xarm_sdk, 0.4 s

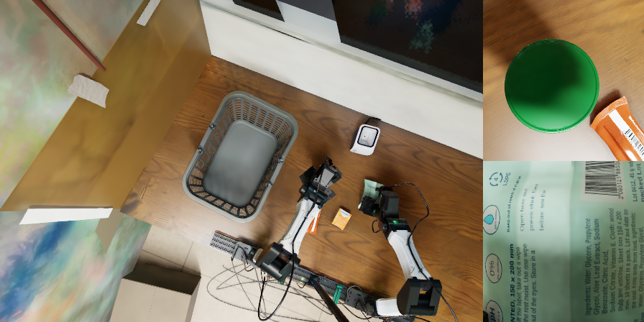R 394 -116 45, 35 5 -93, 8 -100 -2, 67. L 371 137 150, 31 -26 -91, -52 -85 7, 89. Camera 180 396 1390, 13 5 -99, 37 -93 0
right.set_servo_cartesian([393.6, -115.6, 45.5, -178.5, -21.0, 4.1])
right.set_gripper_position(588)
left.set_servo_cartesian([371.1, 137.5, 149.9, 175.9, -23.8, -29.7])
left.set_gripper_position(779)

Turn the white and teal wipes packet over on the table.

right.set_servo_cartesian([382.4, -121.4, 19.2, -180.5, -18.9, 3.7])
right.set_gripper_position(495)
left.set_servo_cartesian([374.9, 140.2, 140.5, 179.4, -20.9, -32.3])
left.set_gripper_position(785)
